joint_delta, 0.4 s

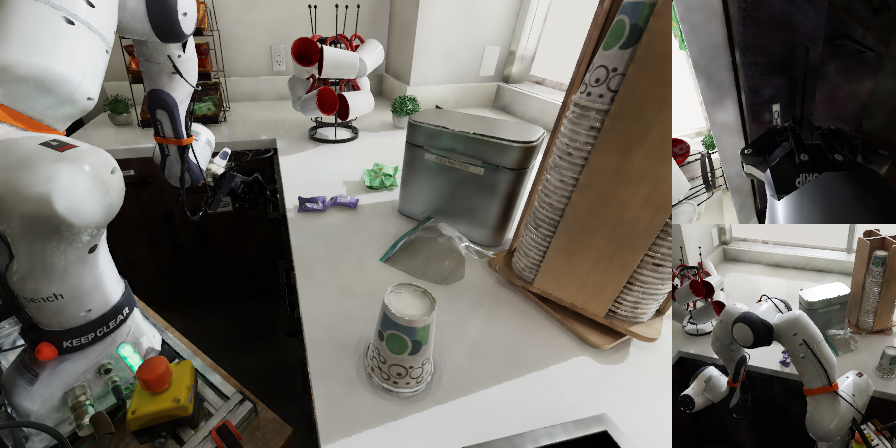R joints 23 42 13 -115 -91 119 62, 561 201 -121, 60 -55 -58, -42 39 -82, 21. Camera -64 -502 407, 68 48 -55, 58 -81 0

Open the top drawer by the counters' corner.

R500499500500500497498479
